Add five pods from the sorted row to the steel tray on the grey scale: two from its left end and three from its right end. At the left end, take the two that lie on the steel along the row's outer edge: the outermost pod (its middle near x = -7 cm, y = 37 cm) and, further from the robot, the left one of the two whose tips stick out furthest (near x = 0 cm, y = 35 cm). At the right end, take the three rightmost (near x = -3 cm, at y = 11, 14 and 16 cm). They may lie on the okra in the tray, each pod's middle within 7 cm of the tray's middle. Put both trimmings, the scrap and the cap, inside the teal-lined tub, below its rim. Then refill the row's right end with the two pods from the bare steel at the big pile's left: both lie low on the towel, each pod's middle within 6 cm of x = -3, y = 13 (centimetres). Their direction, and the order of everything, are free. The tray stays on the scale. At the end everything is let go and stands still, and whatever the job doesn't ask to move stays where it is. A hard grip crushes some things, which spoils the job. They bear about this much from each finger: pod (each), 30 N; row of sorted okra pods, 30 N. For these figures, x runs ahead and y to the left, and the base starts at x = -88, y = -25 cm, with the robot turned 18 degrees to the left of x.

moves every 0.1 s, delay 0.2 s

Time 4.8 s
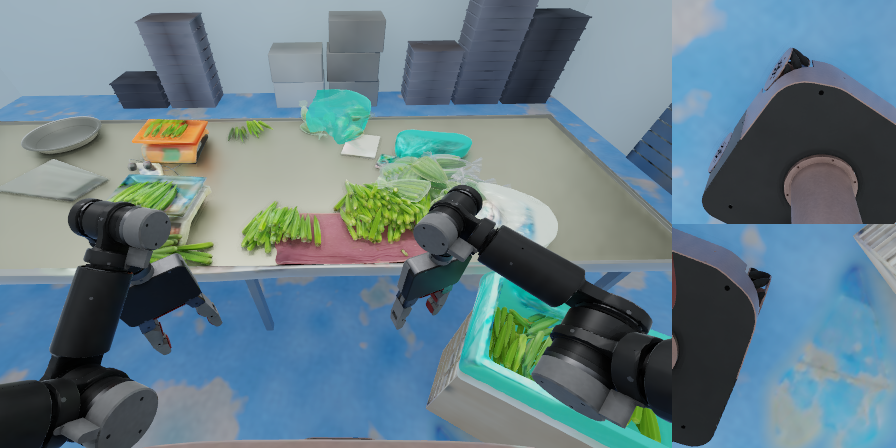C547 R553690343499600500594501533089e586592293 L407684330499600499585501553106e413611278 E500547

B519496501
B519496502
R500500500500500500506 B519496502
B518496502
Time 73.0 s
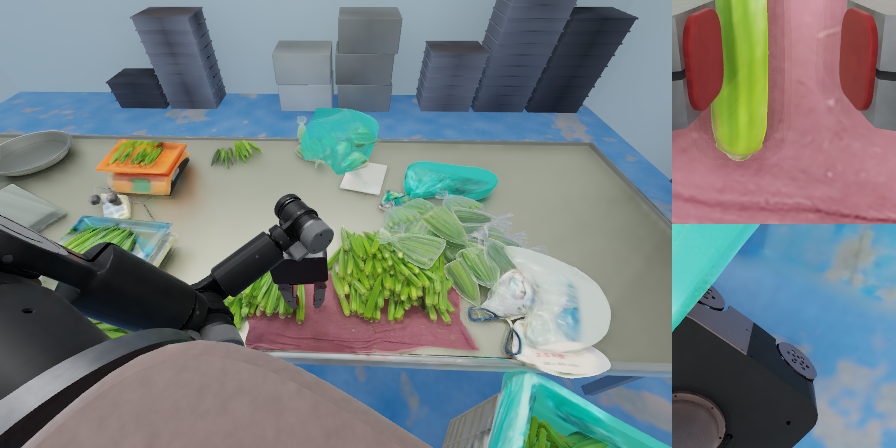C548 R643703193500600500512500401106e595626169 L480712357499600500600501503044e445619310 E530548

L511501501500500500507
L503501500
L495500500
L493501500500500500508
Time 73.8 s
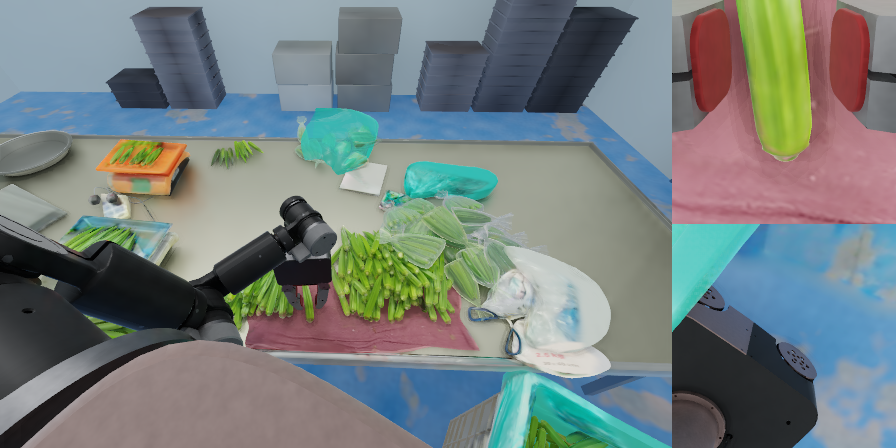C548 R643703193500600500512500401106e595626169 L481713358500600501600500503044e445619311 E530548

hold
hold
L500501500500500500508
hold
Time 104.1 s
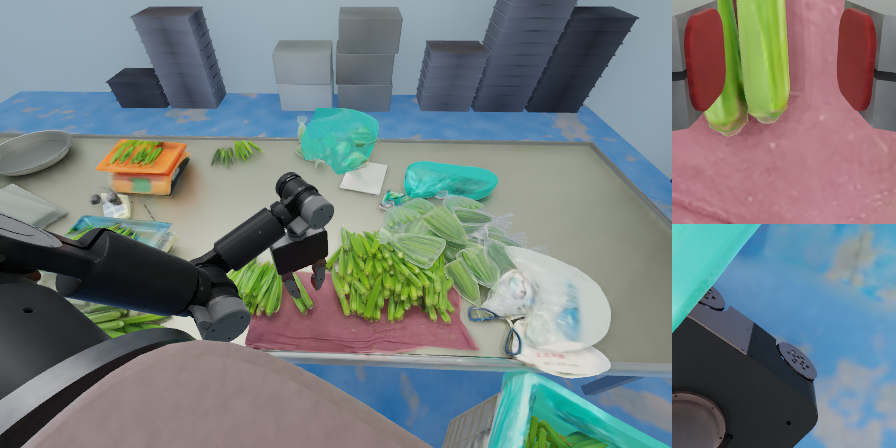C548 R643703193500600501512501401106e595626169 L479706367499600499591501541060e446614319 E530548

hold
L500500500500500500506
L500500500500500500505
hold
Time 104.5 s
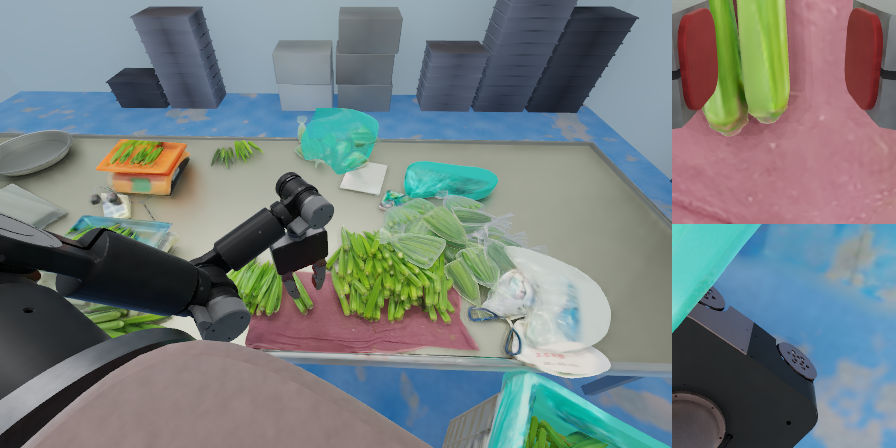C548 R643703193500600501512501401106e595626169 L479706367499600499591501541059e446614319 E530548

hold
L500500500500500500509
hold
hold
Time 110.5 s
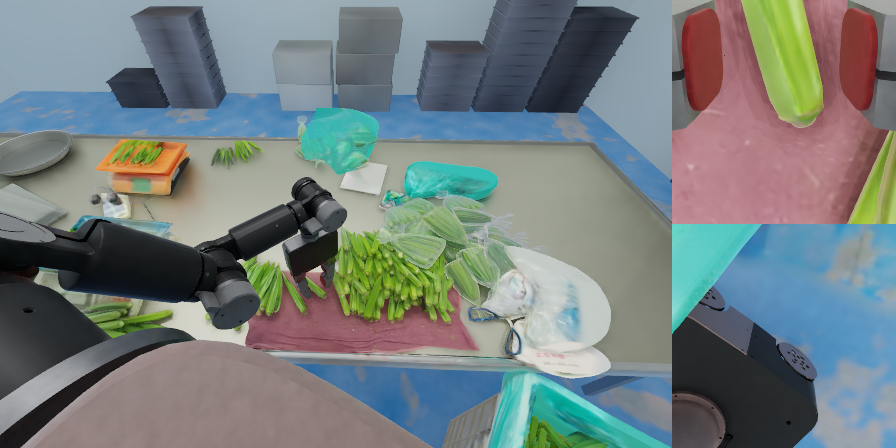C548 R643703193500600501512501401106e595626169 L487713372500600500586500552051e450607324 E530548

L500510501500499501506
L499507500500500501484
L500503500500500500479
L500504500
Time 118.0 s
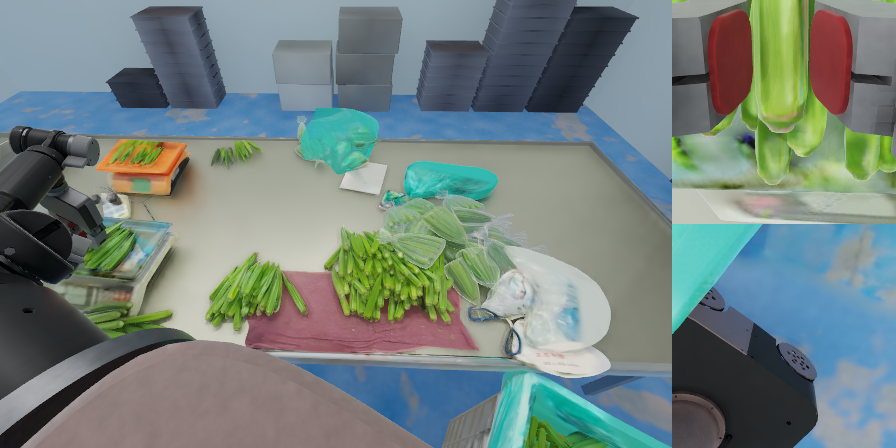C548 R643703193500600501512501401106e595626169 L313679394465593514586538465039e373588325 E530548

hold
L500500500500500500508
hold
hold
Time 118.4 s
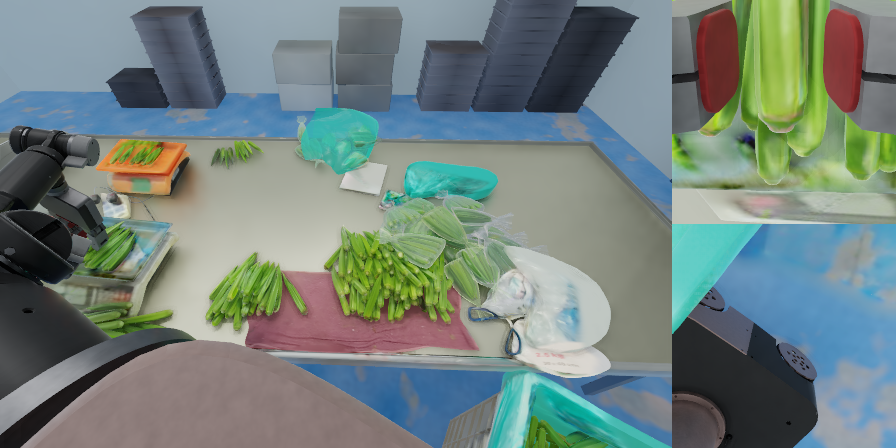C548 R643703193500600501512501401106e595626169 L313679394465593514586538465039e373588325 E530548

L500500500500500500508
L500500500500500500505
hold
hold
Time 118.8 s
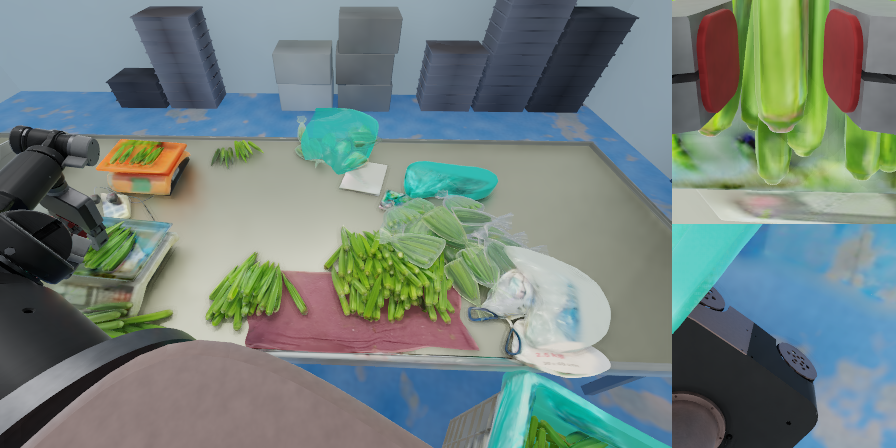C548 R643703193500600501512501401106e595626169 L313679394465593514586538465032e373588325 E530548

L501500501500500500510
hold
hold
L500500500500500500511
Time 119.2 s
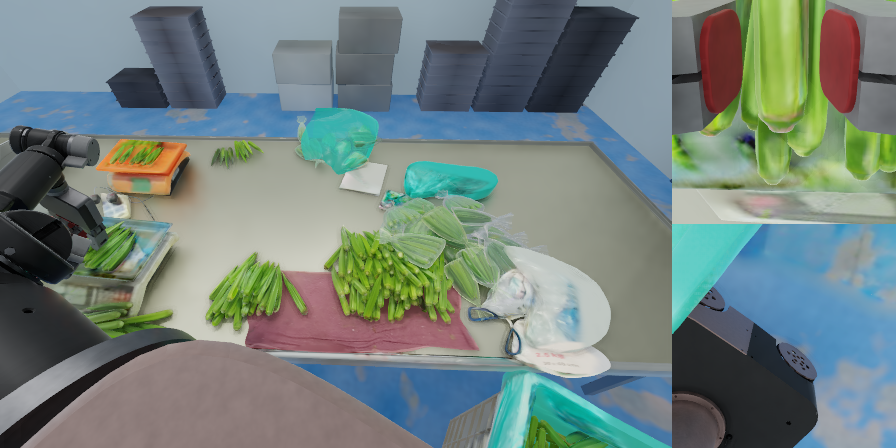C548 R643703193500600501512501401106e595626169 L313679394465593514586538465025e373588325 E530548

hold
hold
L500500500500500500509
hold
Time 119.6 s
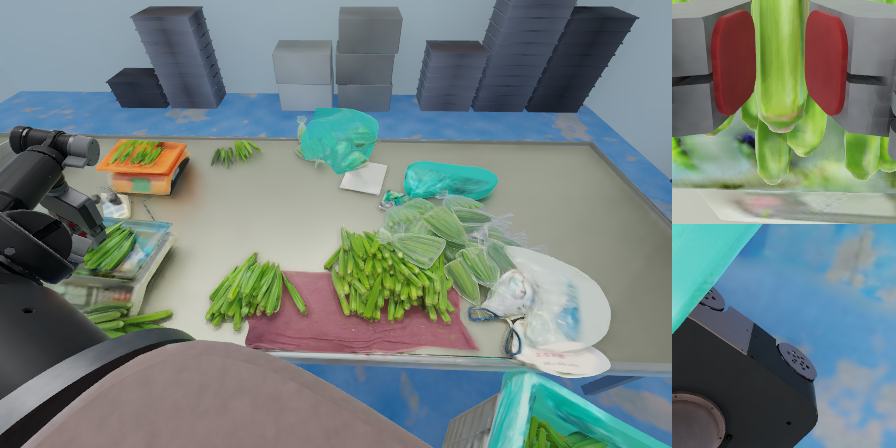C548 R643703193500600501512501401106e595626169 L313679394465593514586538465039e373588325 E530548

L502492499
L504484498500501500508
L518484493500500499506
L531486488499500498500
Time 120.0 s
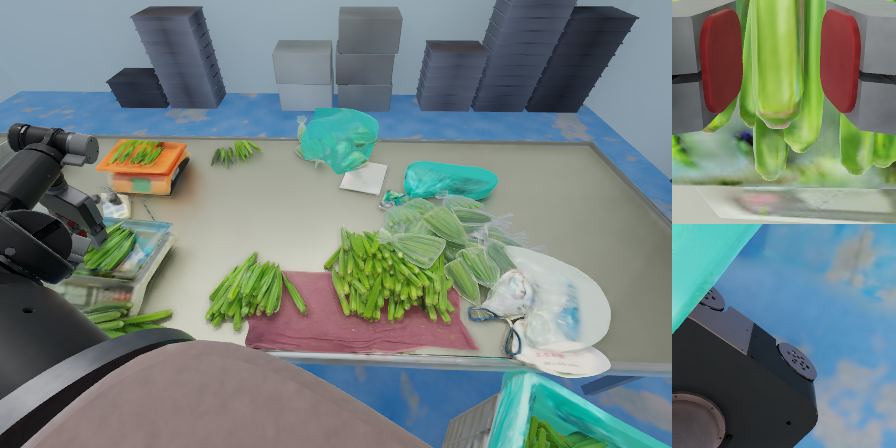C548 R643703193500600501512501401106e595626169 L315676394466593514586537465039e373589324 E530548

L544494482499500498506
L555501479499500497507
L559506478499501496500
L559505480499501497505
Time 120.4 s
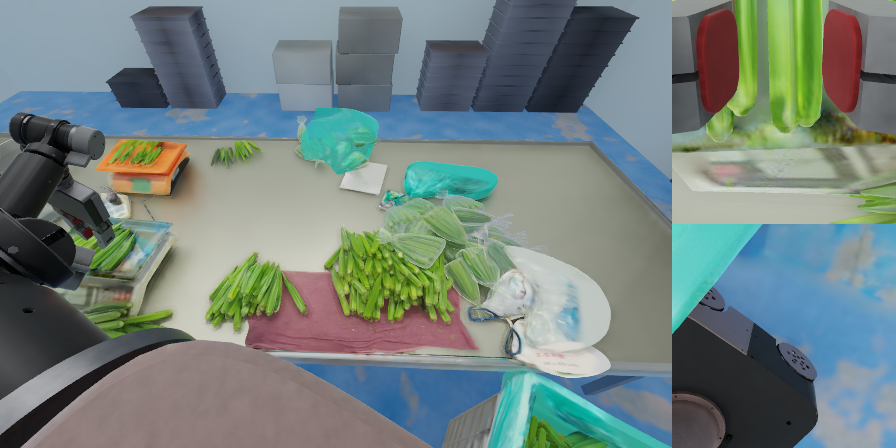C548 R643703193500600501512501401106e595626169 L332672387468594512587534464032e375596320 E530548

L559506481499499497511
L560506483499499496500
L561507487500494496505
L561507490500490496513
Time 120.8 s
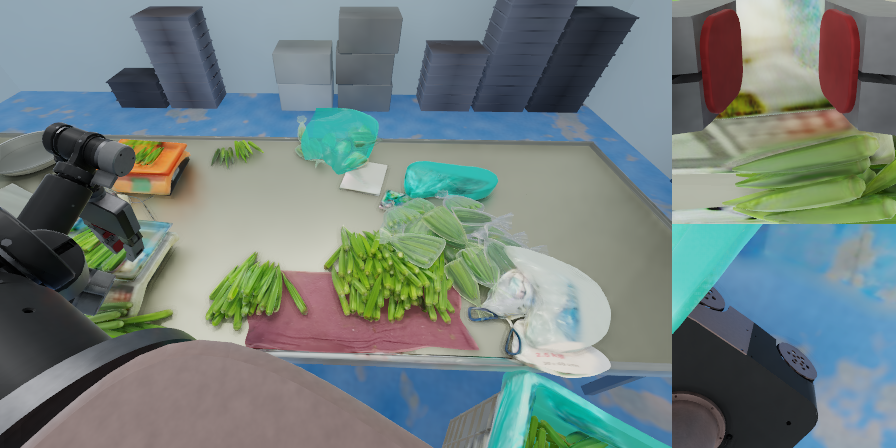C548 R643703193500600501512501401106e595626169 L357674378472596510589529465027e382606317 E530548

L563508492500489495500
L563508494500489495500
L564509495500489495513
L563509495501489495510
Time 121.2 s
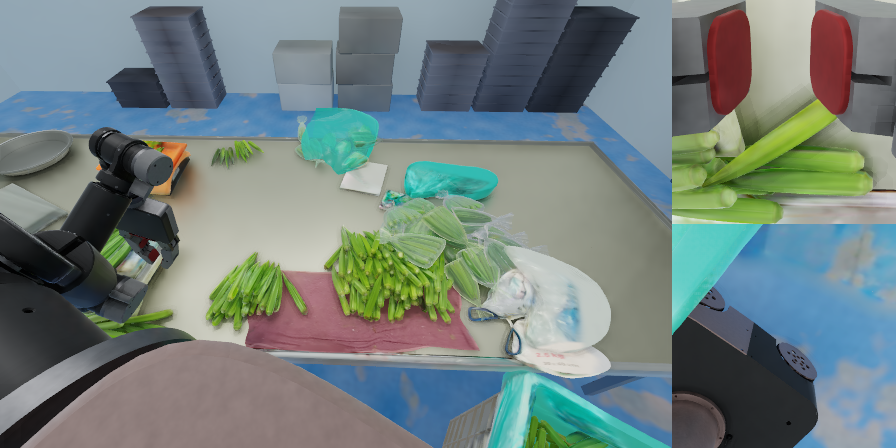C548 R643703193500600501512501401106e595626169 L383678373477597506595524481041e394612320 E530548

L563509495501489495500
L564508494500489494509
L564508494500488494508
L564509494500488495500e546504499
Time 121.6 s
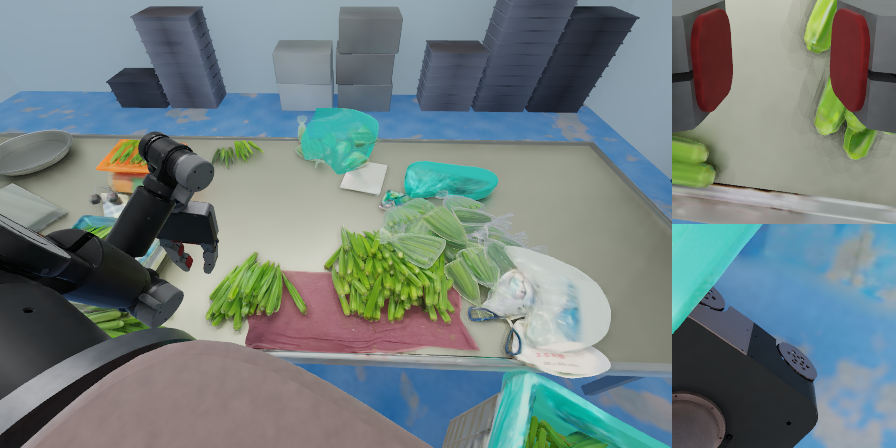C548 R643703193500600501512501401106e595626169 L409682371484599503599516499048e411616322 E530548

L564509493500489495507e545502496
L564508493500489495511
L562508493500489495500
L563509493500488495505
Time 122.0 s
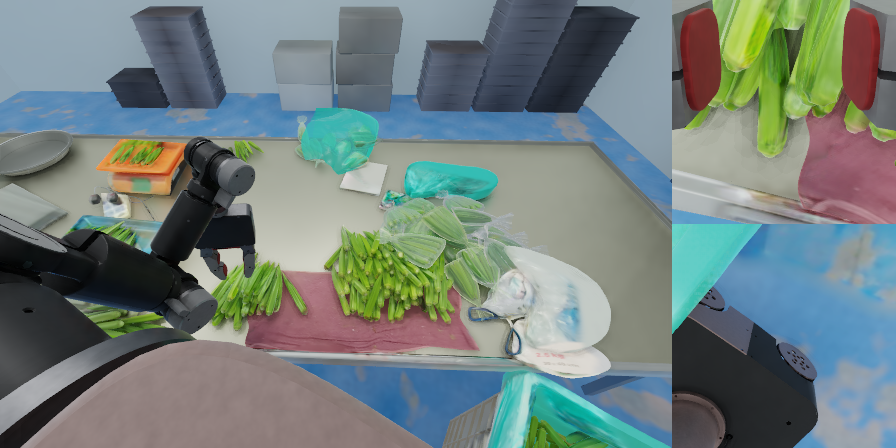C548 R643703193500600501512501401106e595626169 L436686368490600501598510518049e428617321 E530548

L561509494500488495513
L562509493499489495500
L550517492499492497500
L537524493500495498506
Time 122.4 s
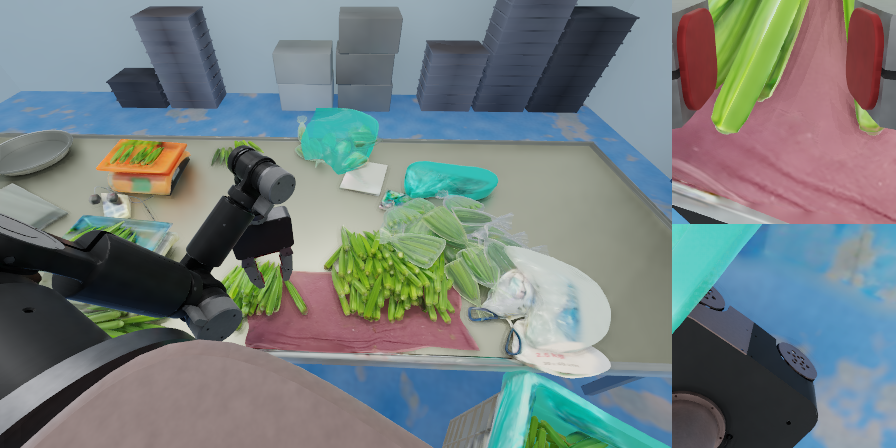C548 R643703193500600501512501401106e595626169 L463690365497600500593502536050e441616317 E530548

L526527494500498499506
L515530493
L509524494
L505515496500500500509
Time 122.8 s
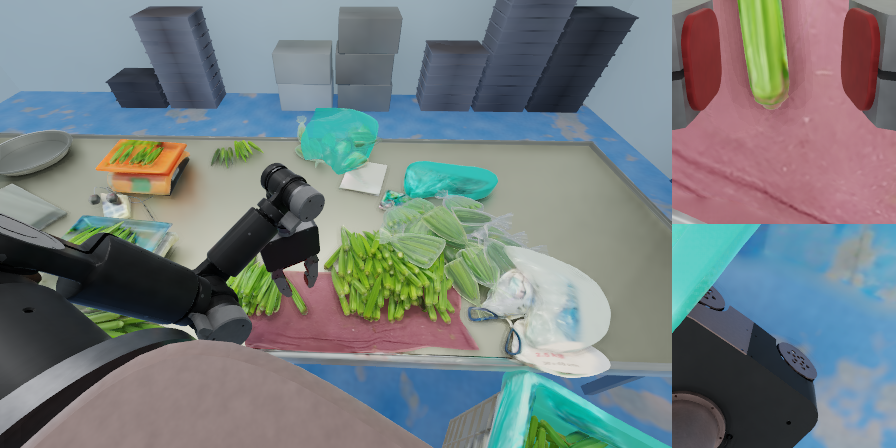C548 R643703193500600501512501401106e595626169 L475701363500600500592500540050e446616314 E530548

L502507498
L500502498
L499500500500500500506
L500500500500500500505
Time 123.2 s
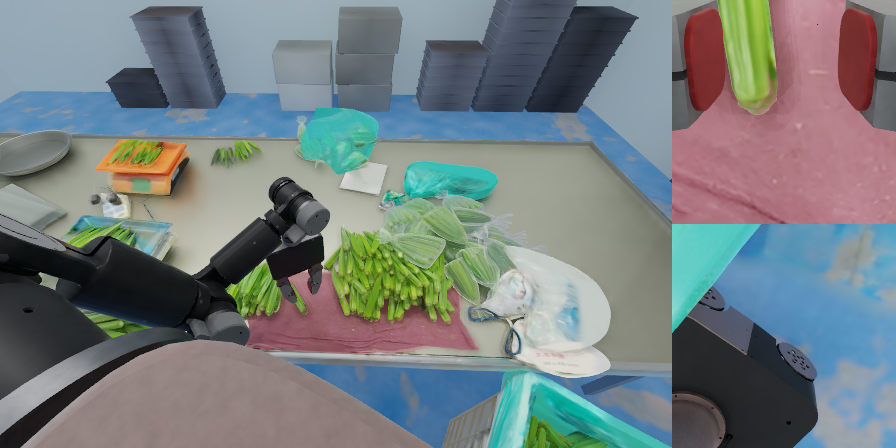C548 R643703193500600501512501401106e595626169 L477704362500600500592500540055e446617313 E530548

hold
hold
L500500500500500500509
hold
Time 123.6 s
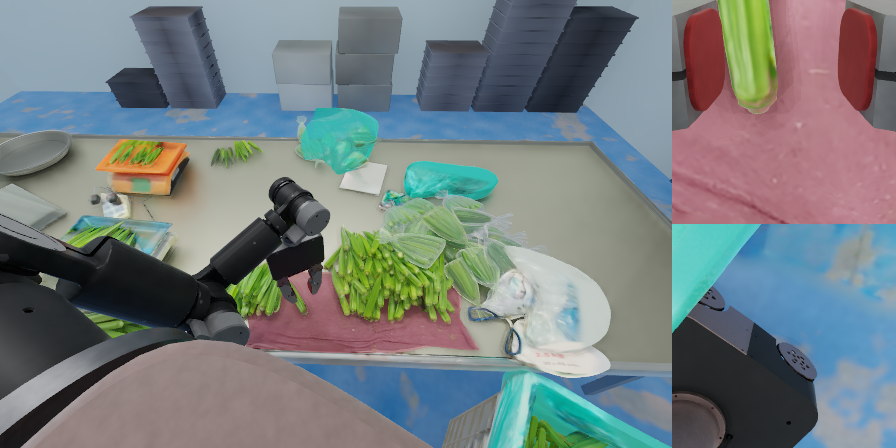C548 R643703193500600501512501401106e595626169 L477704362500600500592500540060e446617313 E530548

hold
L500500500500500500507
hold
hold
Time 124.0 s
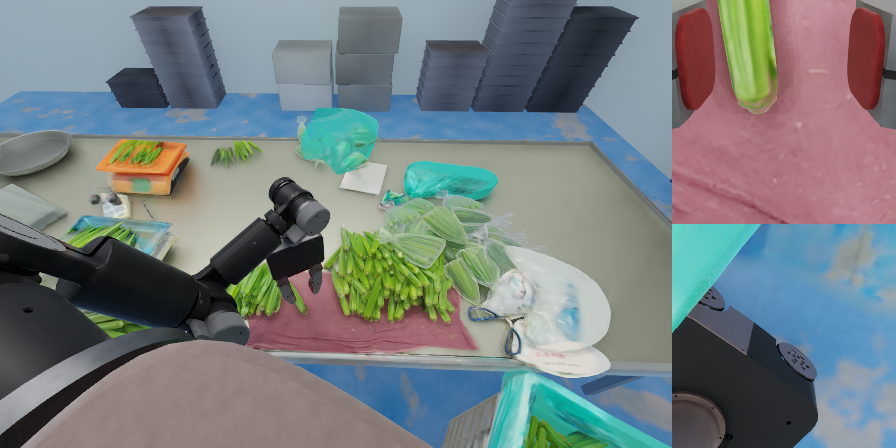C548 R643703193500600501512501401106e595626169 L477704362500600500592500540059e446617313 E530548

L500500500500500500505
L500500500500500500507
hold
hold
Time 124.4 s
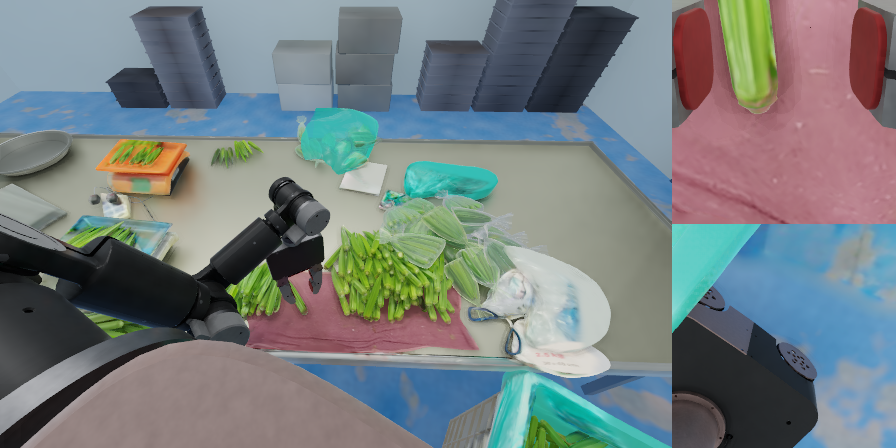C548 R643703193500600501512501401106e595626169 L477704362500600500592500540056e446617313 E530548

L500500500500500500508
hold
hold
L500502498500493500496
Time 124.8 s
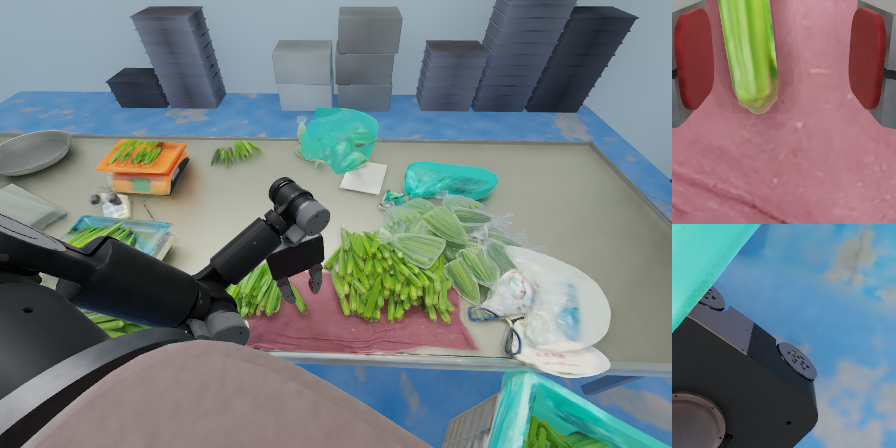C548 R643703193500600501512501401106e595626169 L477704362499600500592500540052e446617312 E530548

L500505496500486500500
L500511496500491500511
L500516497
L500516498500500500507
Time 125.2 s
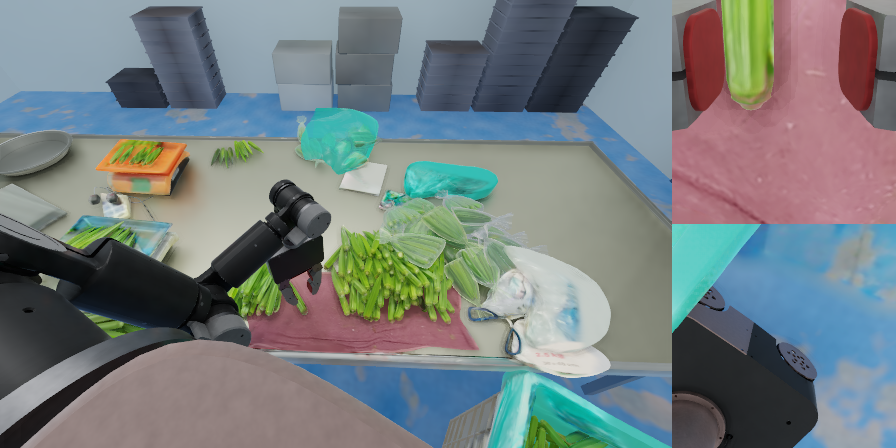C548 R643703193500600501512501401106e595626169 L477707361500600501586500551042e447618311 E530548

L499514500
L504508503e496499508
L508503505e499495512
L508502505499500500508
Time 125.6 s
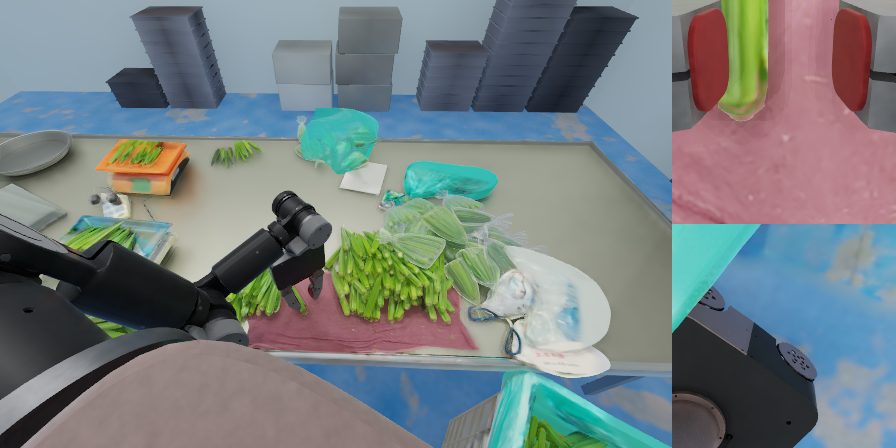C548 R643703193500600501512501401106e595626169 L478713360500600500586500552042e446618311 E530548

L509501507
L503500503
L495500497500500500505
L494501496500500500506
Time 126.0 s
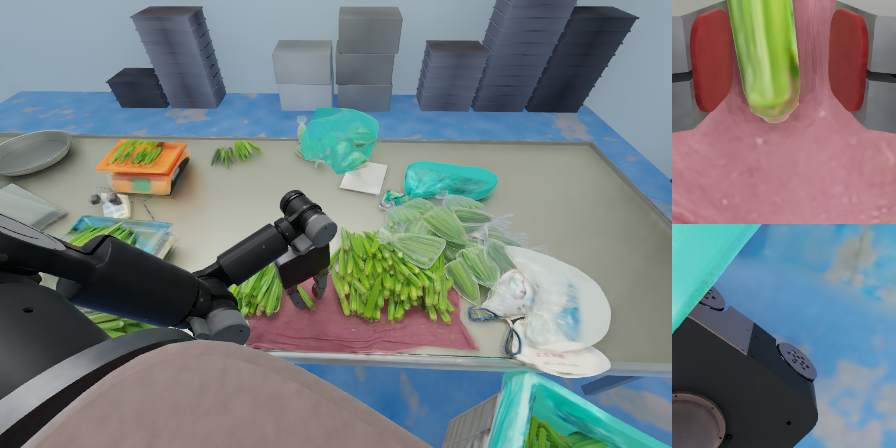C548 R643703193500600501512501401106e595626169 L481713363500600500586500551046e446617313 E530548

L495501497
L498505499
L499510500500500500509
L499508499500500500481
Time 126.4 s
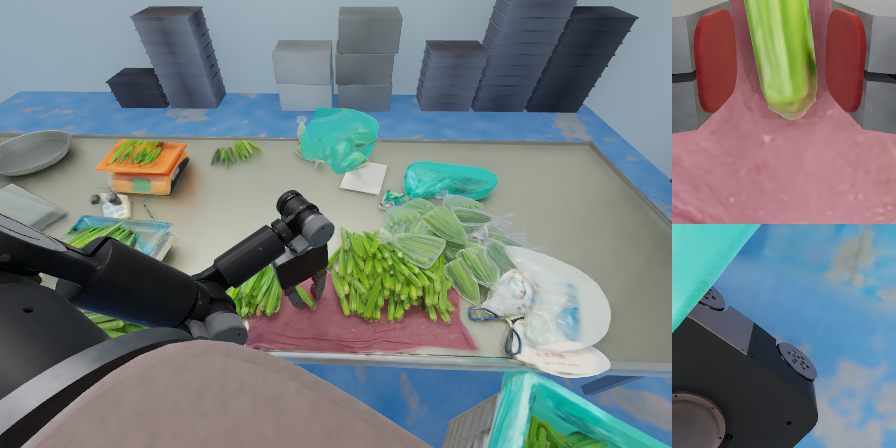C548 R643703193500600501512501401106e595626169 L480714362501600500586500551051e445617313 E530548

L499504499500500500480
L500503500
L500503501
L499503500500500500495
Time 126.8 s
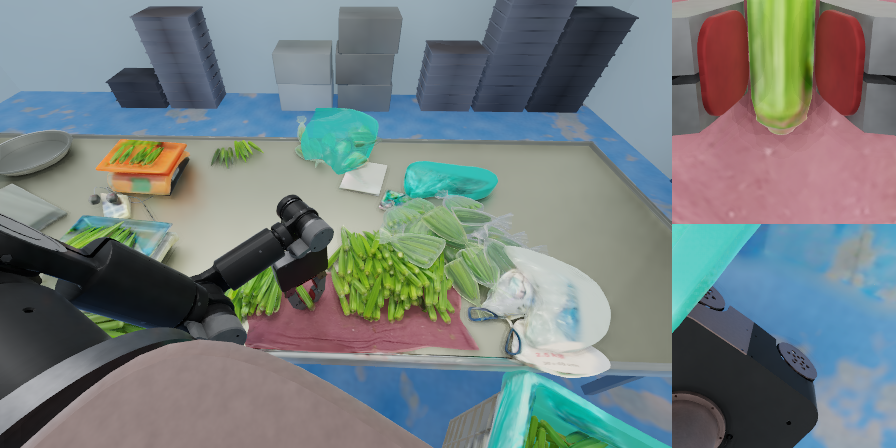C548 R643703193500600501512501401106e595626169 L480716362500600500586500551024e445618312 E530548

L499503500
L500503500
L500502500
L500501500500500500507
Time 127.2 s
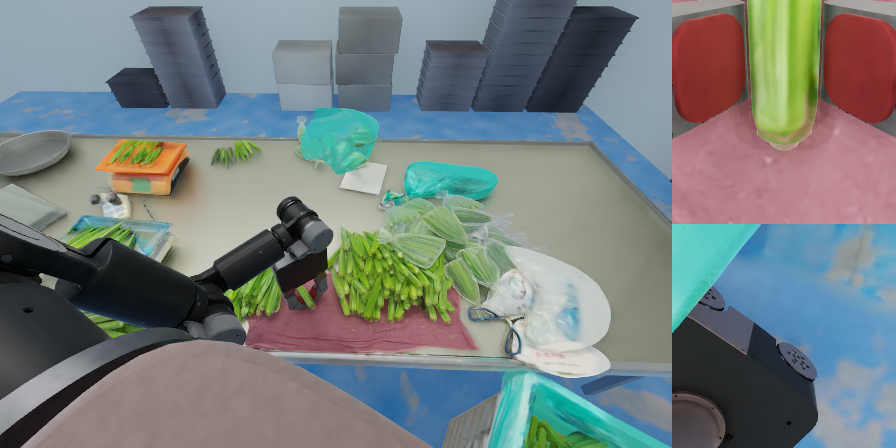C548 R643703193500600501512501401106e595626169 L480718362500600500586500551016e445618312 E530548

hold
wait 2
L500493500
L500487500
L501480501
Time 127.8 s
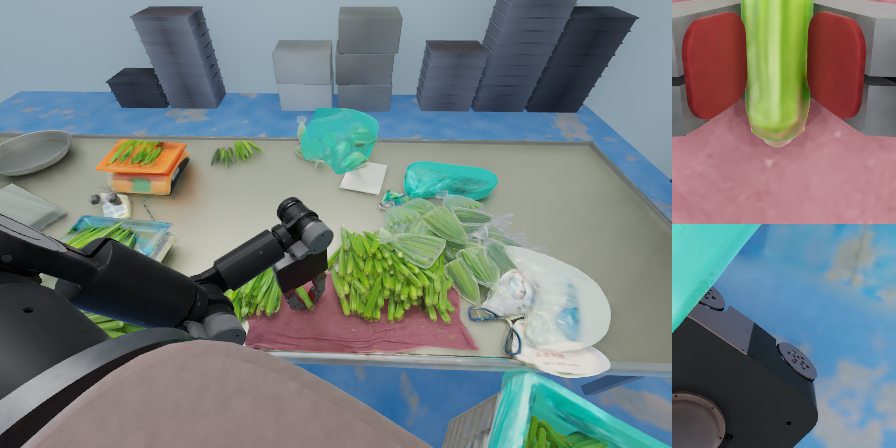C548 R643703193500600501512501401106e595626169 L479717362500600500586500552019e445618312 E530548

L501474501
L499471502501503500500
L497470502501506500500
L495471503500507500500
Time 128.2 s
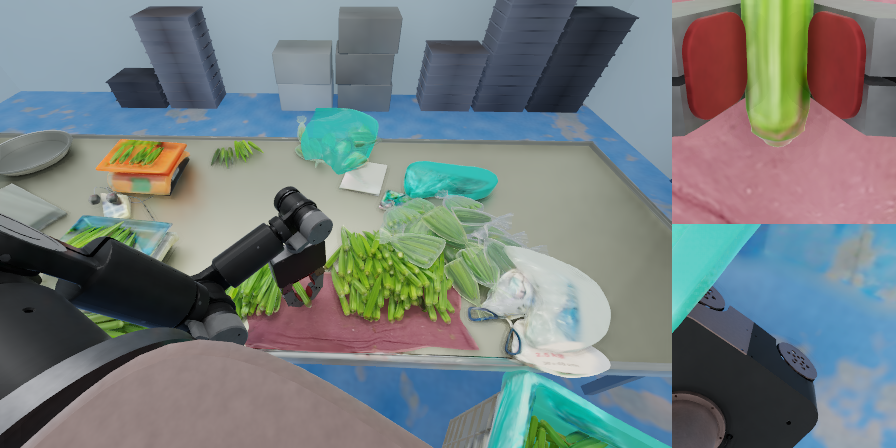C548 R643703193500600501512501401106e595626169 L478707361499600499587501550019e446617313 E530548

L494473503500508500500
L496481503501506500500
L498488502500504500500
L499495501
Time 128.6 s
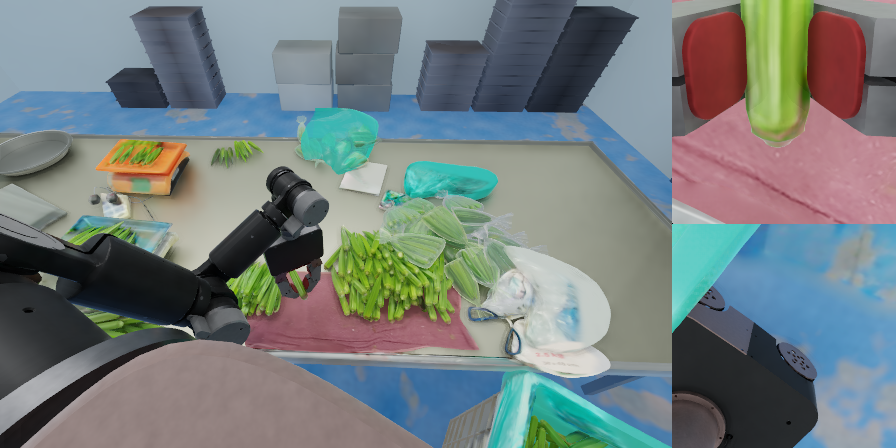C548 R643703193500600501512501401106e595626169 L476697362499600500591501541019e446616315 E530548

L499498502
hold
hold
hold
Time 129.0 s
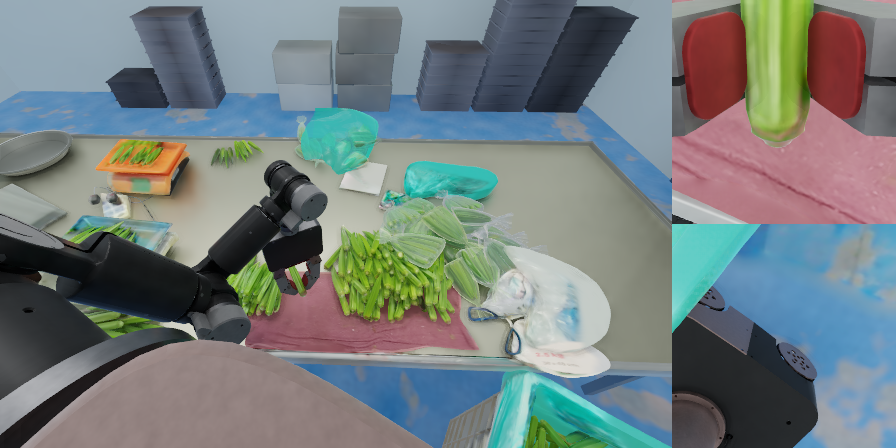C548 R643703193500600501512501401106e595626169 L476695362499600499592501539019e446615316 E530548

hold
L492499501500501500500
L484497503500502501500
L467494506500505502500
L454492508500507503500
L445491509501508503500
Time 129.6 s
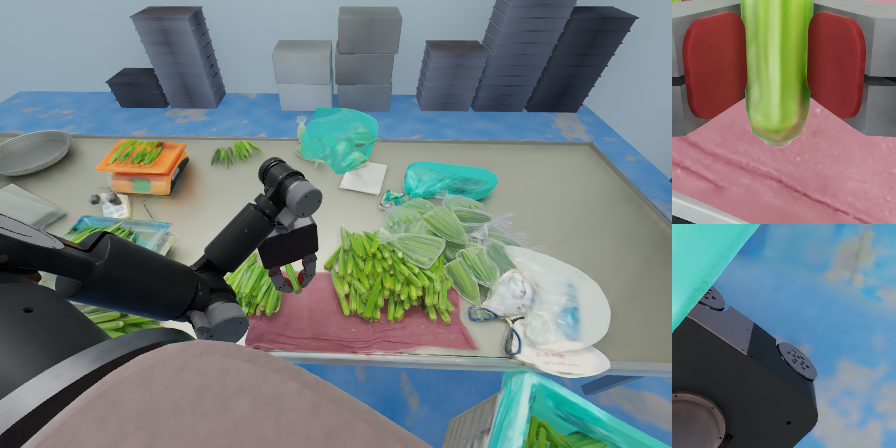C548 R643703193500600501512501401106e595626169 L469693364498600500594502534019e442616318 E530548

L439490511501509503500
L437490511500509504500
L437489511500509505500
L438489512500509504500
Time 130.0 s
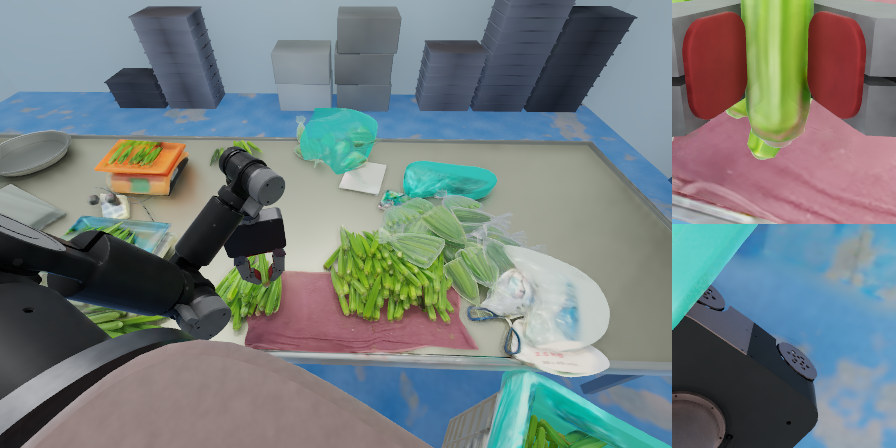C548 R643703193500600501512501401106e595626169 L444689368493600501598507521019e430617321 E530548

L437489511500509504500
L438488511500509504500
L436488511500509504500
L437489511501509504500
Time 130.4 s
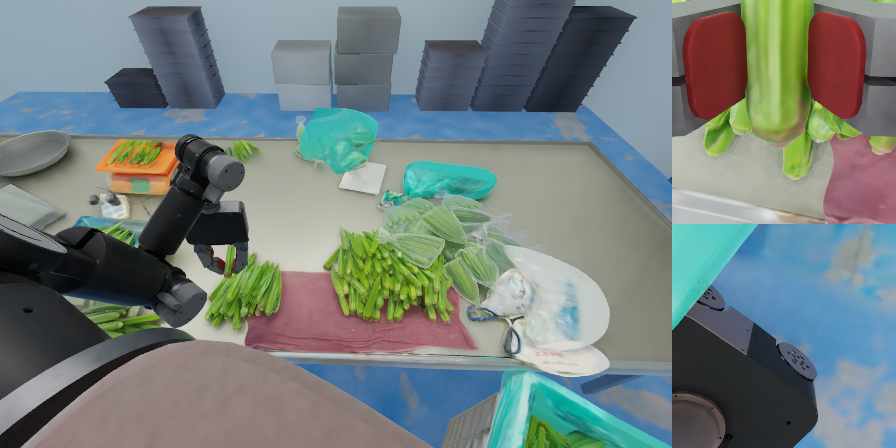C548 R643703193500600501512501401106e595626169 L414683374487599502599513504019e412614324 E530548

L436489510500509504500
L437489510500509504500
L438489510500509504500
L437491509500508504500
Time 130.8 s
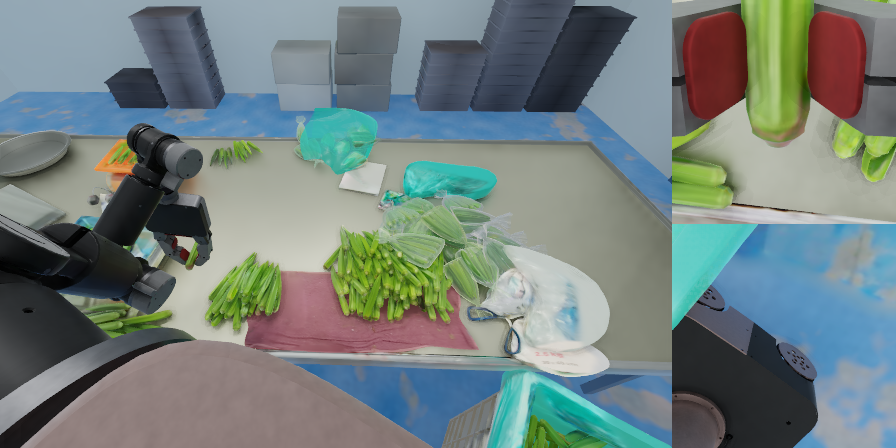C548 R643703193500600501512501401106e595626169 L391679378483598504598518491019e398610325 E530548

L435492510500508504500
L435493510500507504500
L437494509500506503500
L436496509500506503500
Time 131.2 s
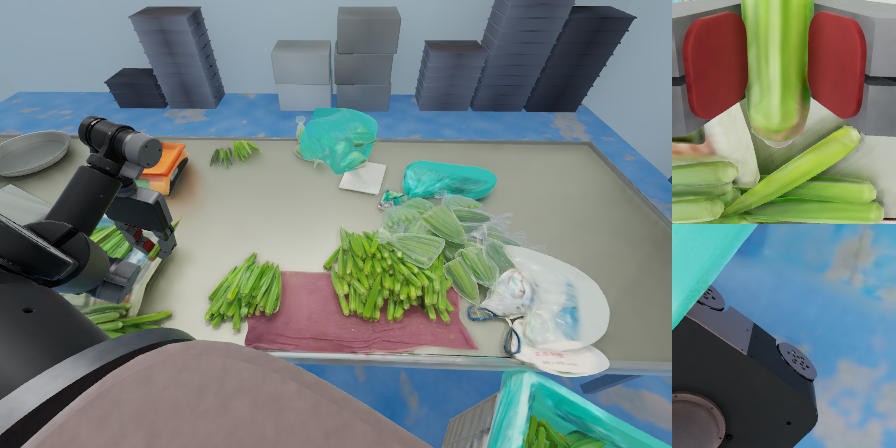C548 R643703193500600501512501401106e595626169 L364676383478597507595523478019e384603323 E530548

L437496509500506503500
L438497509500505503500
L441497508500505503500
L451498506500505502500
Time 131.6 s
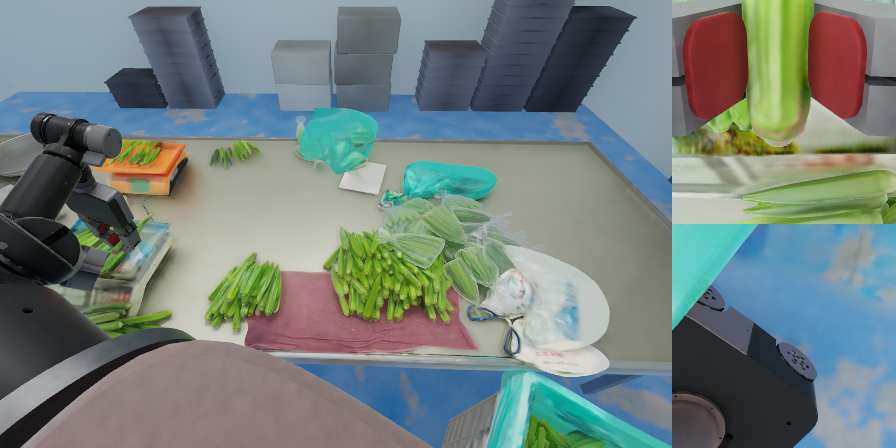C548 R643703193500600501512501401106e595626169 L337675388475596509591527469019e376594323 E530548

L461499505500504502500
L478509504
L489516501
L497517499
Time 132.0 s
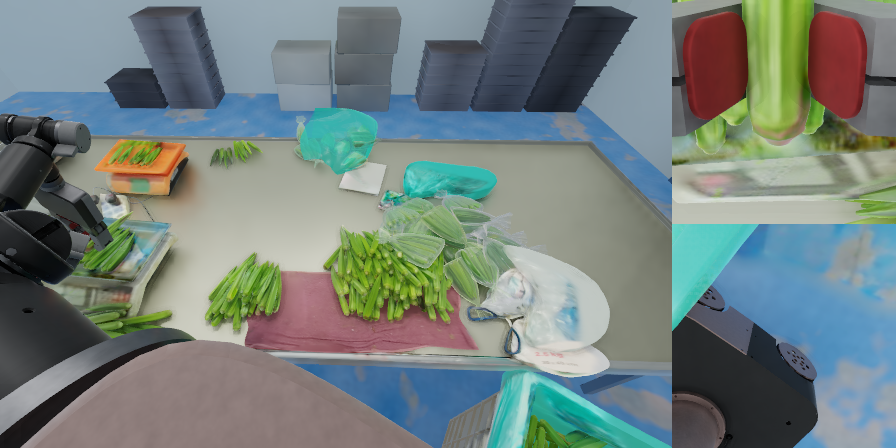C548 R643703193500600501512501401106e595626169 L320676390472595511588530463019e373588325 E530548

L500514499
L500508500
hold
hold
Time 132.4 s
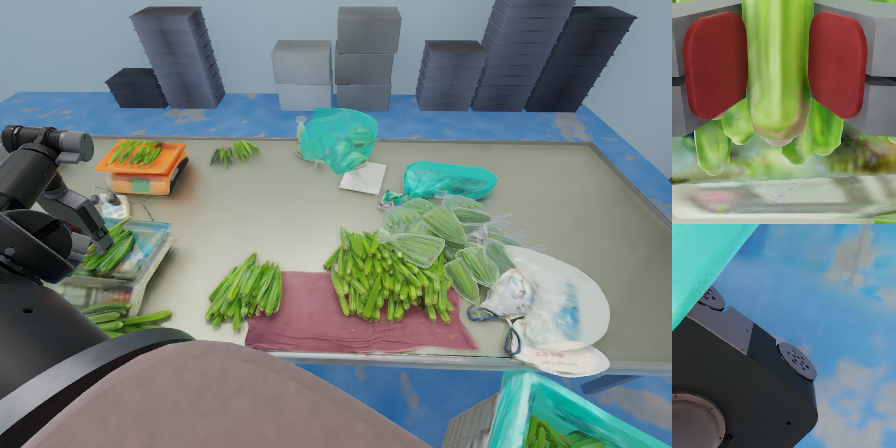C548 R643703193500600501512501401106e595626169 L319682390473596510588529463019e373588325 E530548

hold
L500498500500500500512
L501496500500500500512
L500496500500500500510
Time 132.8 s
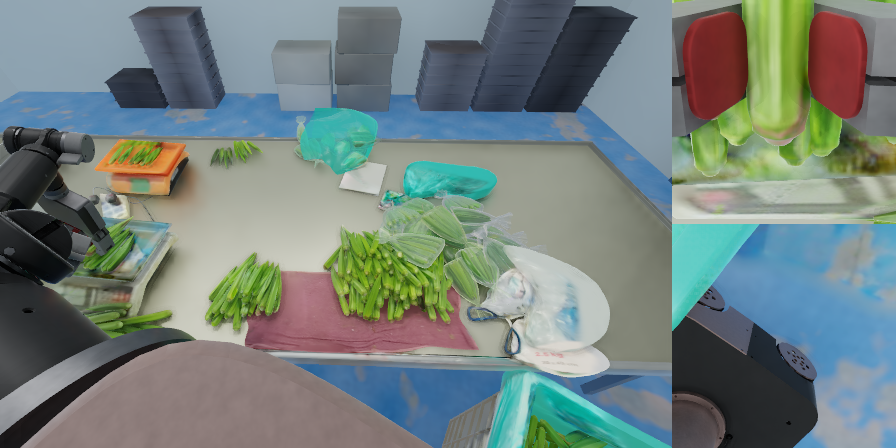C548 R643703193500600500512501401106e595626169 L319682390473596510588529463028e373588325 E530548

L500496500500500500513
L500497500
hold
L500500500500500500511
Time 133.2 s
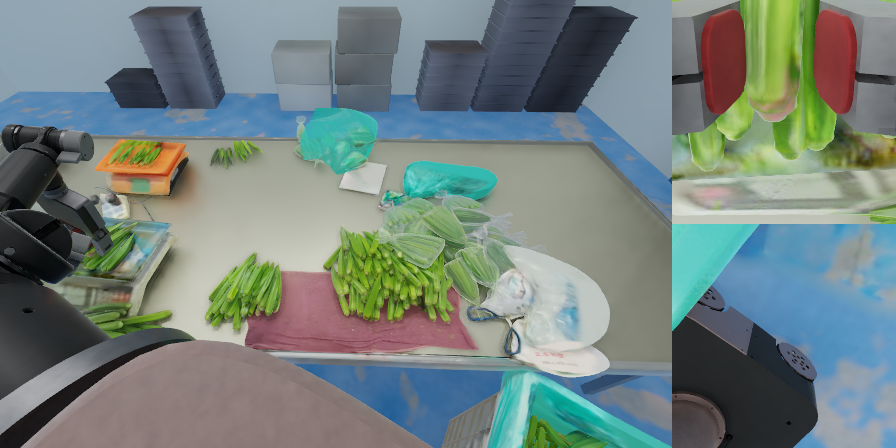C548 R643703193500600500512501401106e595626169 L320681389473596510588529463025e373588325 E530548

hold
hold
L500500500500500500509
L500500500500500500506
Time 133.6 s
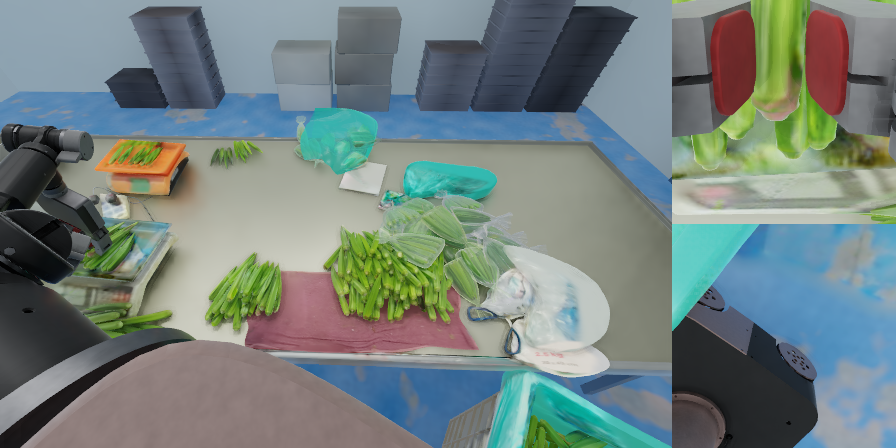C548 R643703193500600500512501401106e595626169 L320681389473596510588529463038e373588325 E530548

hold
L500500500500500500506
L500500500500500500507
hold
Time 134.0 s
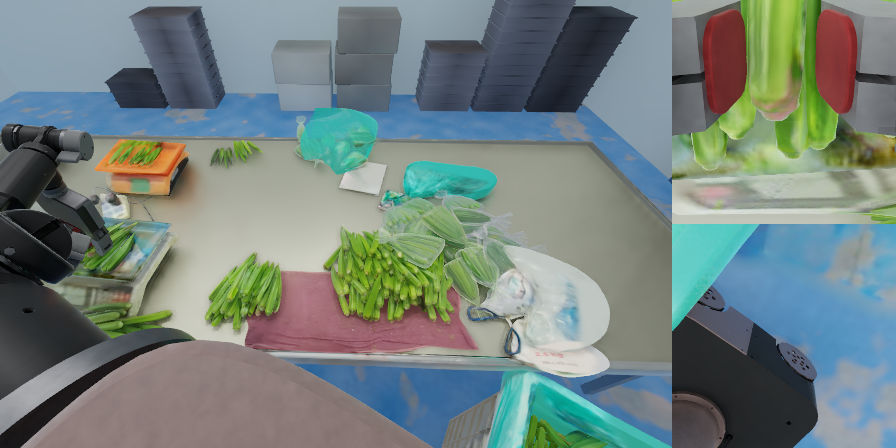C548 R643703193500600500512501401106e595626169 L320681389473596510588529463039e373588325 E530548

hold
L500500500500500500511
hold
hold
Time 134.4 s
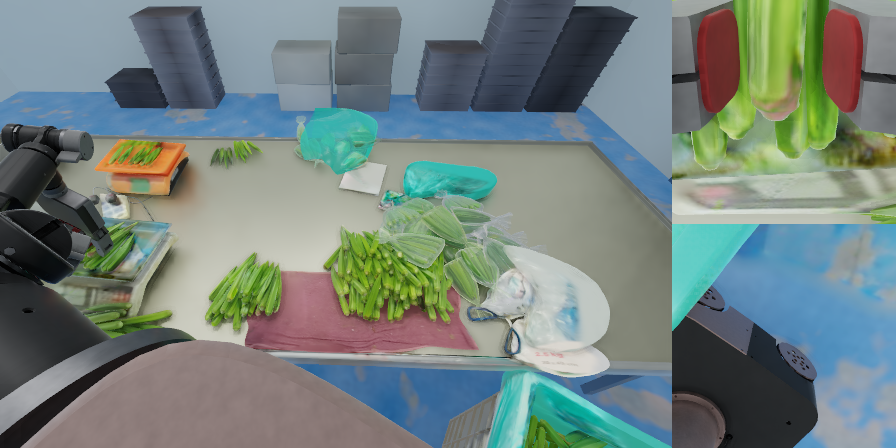C548 R643703193500600500512501401106e595626169 L320681389473596510588529463030e373588325 E530548

L500500500500500500510
hold
hold
L500500500500500500508
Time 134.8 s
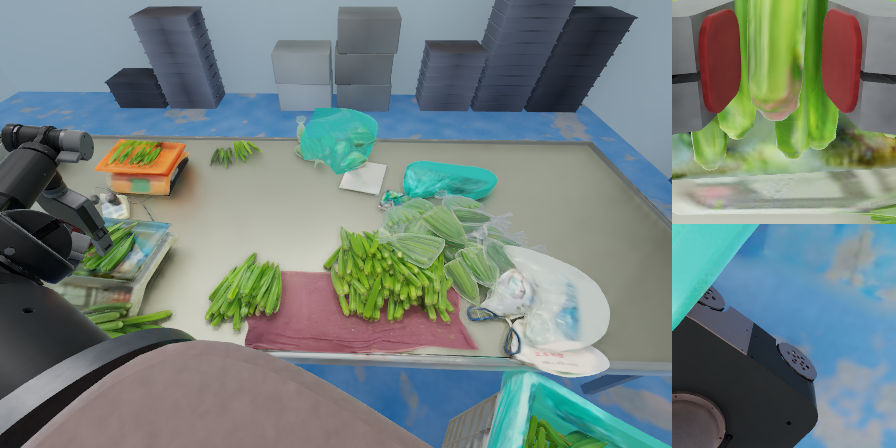C548 R643703193500600500512501401106e595626169 L320681389473596510588529463027e373588325 E530548

L500500500500500500505
hold
L501500501500500500505
L500500500500500500510
